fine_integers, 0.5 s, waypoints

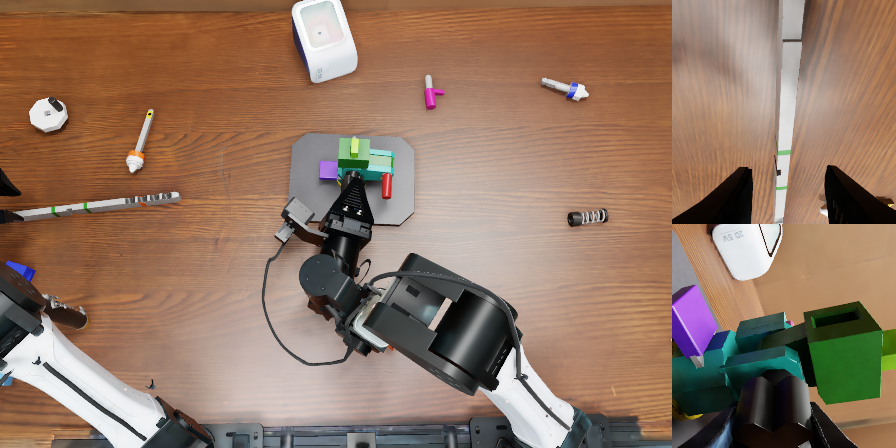R 374 9 74, 97 -24 -4, -1 -22 97, 31. L 359 533 75, 18 -23 -96, 98 16 15, 37. Camera 49 44 896, 31 -1 -95, -2 -100 0
37401,869,7444,14873,9211,11784,3107,35947,53335,7471,18698,21474,-768,3691

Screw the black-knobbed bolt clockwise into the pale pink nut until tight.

37463,791,7525,16545,7844,13299,2002,35945,53329,7479,18712,21466,-767,3580
